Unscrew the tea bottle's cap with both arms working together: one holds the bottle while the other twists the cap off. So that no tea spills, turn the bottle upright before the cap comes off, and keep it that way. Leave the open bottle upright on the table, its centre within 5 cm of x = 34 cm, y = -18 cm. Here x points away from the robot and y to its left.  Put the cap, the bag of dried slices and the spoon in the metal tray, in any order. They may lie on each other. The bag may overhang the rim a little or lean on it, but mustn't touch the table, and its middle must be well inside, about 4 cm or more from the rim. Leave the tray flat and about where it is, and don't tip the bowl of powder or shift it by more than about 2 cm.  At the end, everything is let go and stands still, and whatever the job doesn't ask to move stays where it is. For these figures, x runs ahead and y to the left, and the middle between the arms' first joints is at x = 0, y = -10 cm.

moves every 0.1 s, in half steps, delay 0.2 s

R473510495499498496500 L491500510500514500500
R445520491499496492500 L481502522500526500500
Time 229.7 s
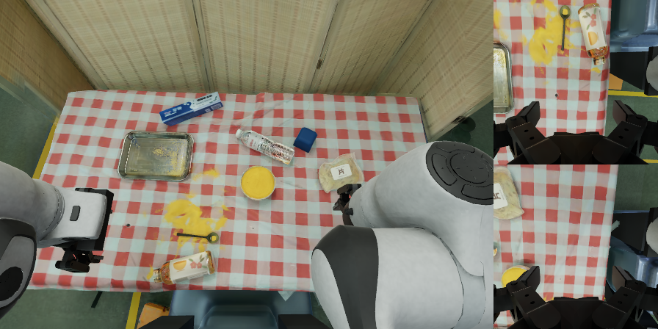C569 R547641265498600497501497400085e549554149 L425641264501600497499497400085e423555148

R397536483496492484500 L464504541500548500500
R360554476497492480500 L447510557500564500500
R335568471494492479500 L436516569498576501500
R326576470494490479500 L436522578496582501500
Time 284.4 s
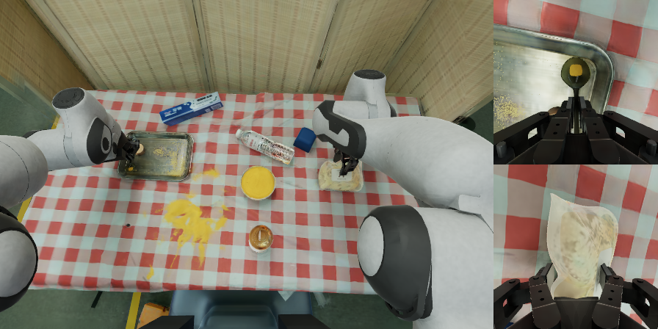C569 R576707326505594466512466407052e559580249 L398708338500600500401500485006e411575245

R500478500 L498502501500500500514
R500454500 L498502501500500500512
R500416500 L498502501500500500512
R499384498 L501502502
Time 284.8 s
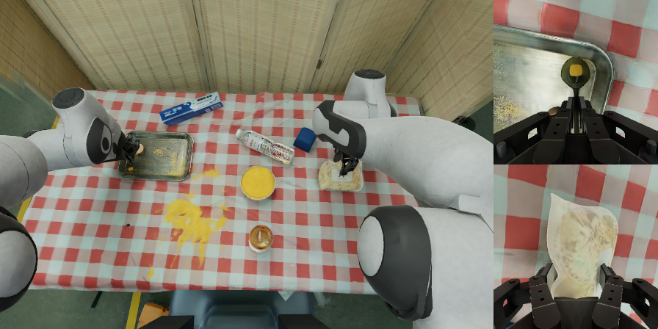C569 R576706326504594466512465407052e559579249 L398708338500600500401500485011e411575245

R499360496 L501478502
R497350493 L501456502
R471374492501482502490 L499422496
R448404492501466502490 L496396491500498500500
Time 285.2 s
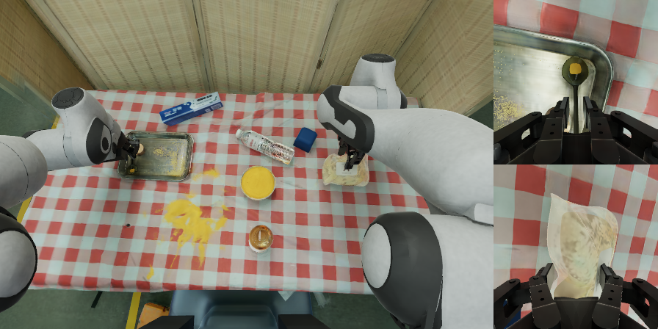C569 R577693327504594465510465407052e558575246 L398708337500600500401500485018e411574244

R415446492499448498490 L485382465501494497500
R396476491498434494490 L477380440501490497500
R391492488496426491490 L468388410501484497500
R391496484496422491490 L462398388500480496500
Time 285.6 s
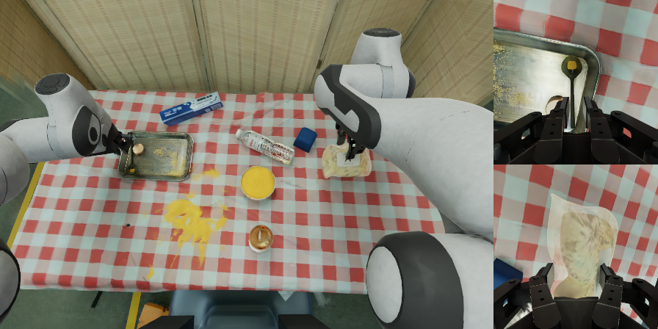C569 R569679329507594467524466409052e555569241 L396694337499600500401499484018e412568238

R398494485498422490490 L461404376500478496500
R404488490501422491490 L460408372502478495500
R408486490501422491490 L460410372503476497500
R409484492503422490490 L460410374503476497500
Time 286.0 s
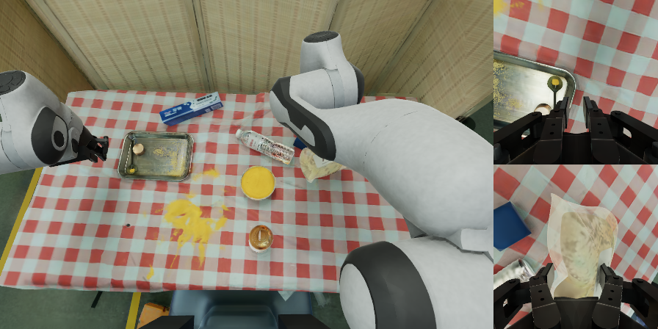C569 R550680329520593469554463424052e548569241 L388678322498600499403498476018e413557222

R407484493503422490490 L460414374503476497500
R405486493503420492490 L460416374504476494500
R404488494503420492490 L459422375505476496500
R404490494503420492490 L457426375505476496500
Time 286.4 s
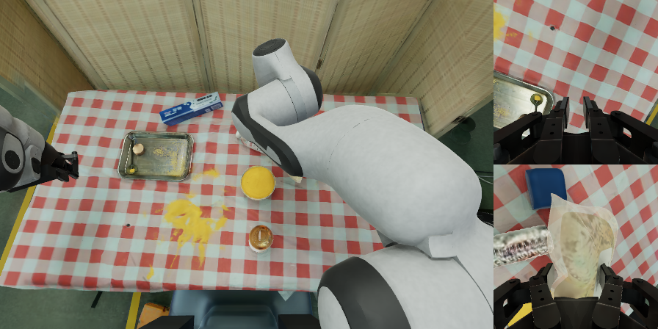C569 R533679330531592477576462448052e542568240 L379665303498600498406497465018e416549204

R404490496503420490490 L460434383505478496500
R404492496505420490490 L463438392505480496500
R403494498505420492490 L472450414506484498500
R401496499505420492490 L477460434504490500500
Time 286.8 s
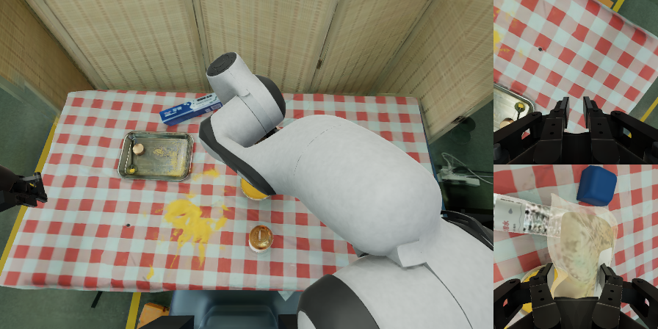C569 R516679330538592490589460479052e536568238 L371655285500600498411499454018e421546187

R399498500505420492490 L488476462504496500500
R399502500505420492490 L494488483
R396506503505420492490 L496496495
R394510504506420493490 L496500501
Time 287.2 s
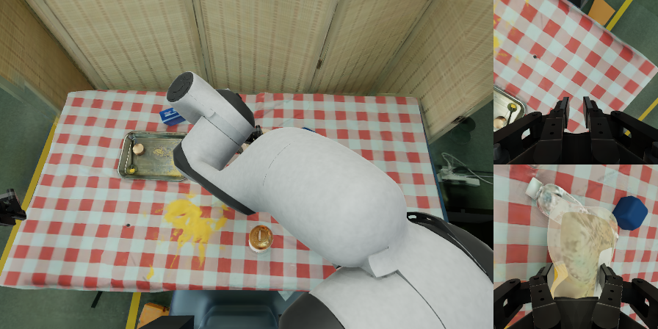C569 R500680331541591506590459512052e532568237 L368649274501600500415501447018e424547177

R391514505506420493490 L495498504
R389518506506420493490 L493498505
R387520507506420493490 L493498505
R384522506506422493490 L493498505
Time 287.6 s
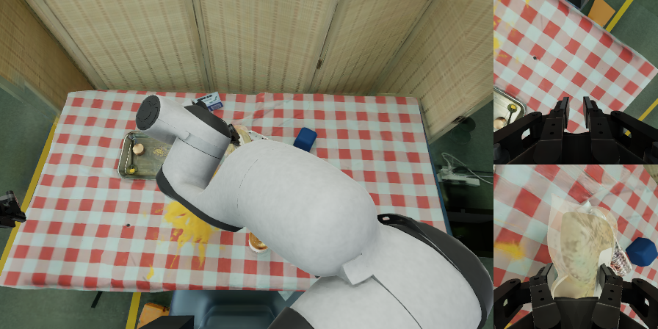C569 R483681332537590522579457543052e528568236 L368649274501600500415501448018e425547176

R384522506506422493490 L493498505
R381522507509420495490 L493498505
R378522510509420495490 L495498504
R376520511509420495490 L495498504
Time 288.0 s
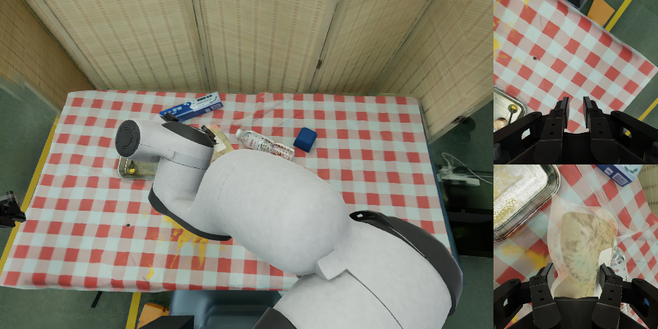C569 R467684332528589536558455567051e524571237 L368649274501600500414501449018e425547176

R372520512507420495490 L497498503
R370520513507420495490
R370524513507422495490
R372528512509424496490
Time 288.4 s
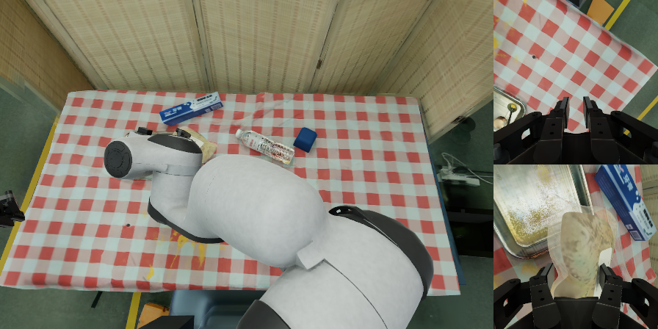C569 R450687333514588545530453583051e521575240 L368649274500600501414501449018e425547175

R397548509507440497490
R421566507507456497490
R448578505506472498490
R464580505506480500490
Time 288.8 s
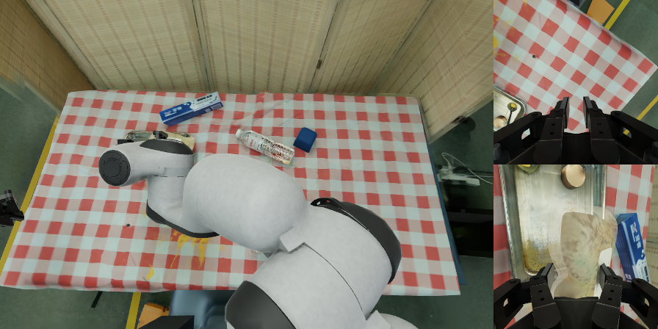C569 R436692334500587549502451587051e518581244 L368648274500600501414501449018e425547175

R472564506506486500490
R477544507507488502490
R476520505507492502490
R479506502506494504490
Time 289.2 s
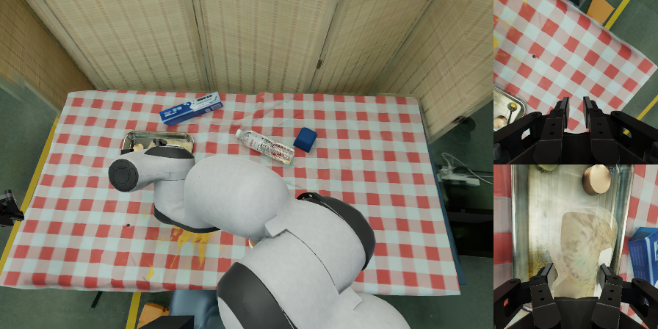C569 R433704334498587549496451587051e515588248 L368648274500600501414501449018e425547175

R480502497505494502490
R481502496505494502490
R481500496505494502490
R481500496505494502490
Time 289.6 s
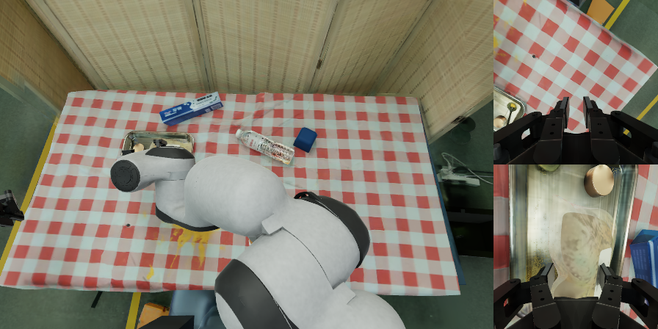C569 R432705335498587549495451587051e514590248 L368648274500600501414501449018e425547176

R484500498505494502490
R489500500
R494498500
hold
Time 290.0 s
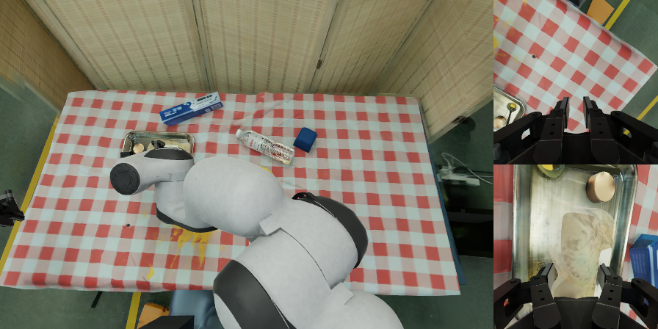C569 R431706334496586550493450586051e514591248 L368649274500600501414500449018e425547176

hold
hold
hold
hold
